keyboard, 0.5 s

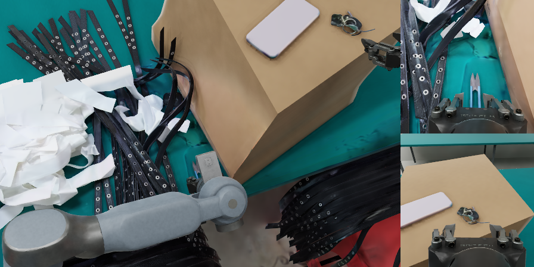R 350 687 529, -18 58 80, 98 1 21, 63. L -2 1096 391, -16 87 47, 95 1 31, 36. Camera 1125, 0 90 43, 100 0 0

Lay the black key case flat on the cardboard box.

L> a55 r96 w10 i3 e10
